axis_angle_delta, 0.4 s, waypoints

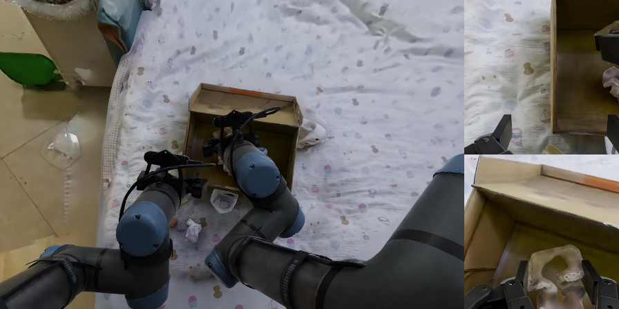R 591 53 122, 67 26 -69, 30 -95 -7, 54. L 472 154 143, 67 -2 -74, -8 -100 -5, 88. Camera 118 9 921, 47 2 -88, 5 -100 0

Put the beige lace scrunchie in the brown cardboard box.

right position: 1.5 0.4 -2.3; rotation: 0.72 -0.19 -0.67 0.1; gripper: 1.5
left position: 0.0 0.0 0.0; rotation: -0.32 -0.93 -0.16 0.1; gripper: 8.8
